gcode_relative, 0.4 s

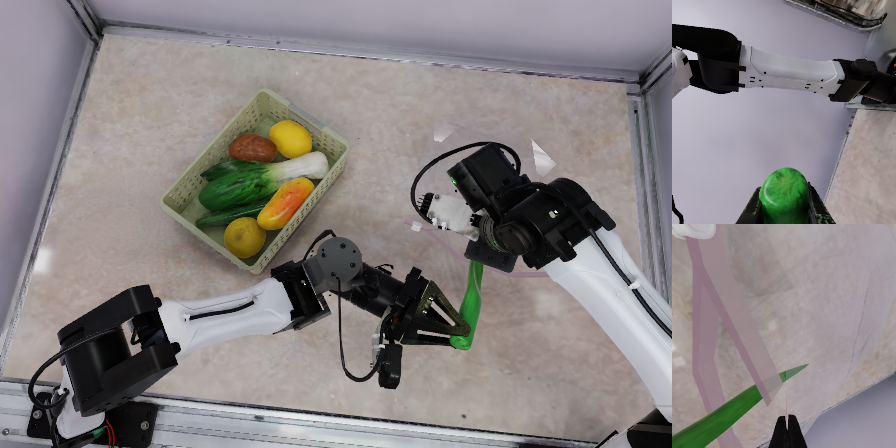R 330 -192 197, 32 -10 -94, 91 -24 34, 1. L 168 -139 232, -38 -92 6, -32 8 -94, 25. Camera 71 20 920, 32 2 -95, 10 -100 1

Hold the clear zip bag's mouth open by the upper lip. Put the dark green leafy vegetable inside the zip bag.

T1 G91 G1 X0.0 Y0.0 Z0.0 A0.0 B0.0 C0.0 S0.0
T2 G91 G1 X42.7 Y-11.8 Z-28.1 A1.8 B0.7 C3.1 S19.2
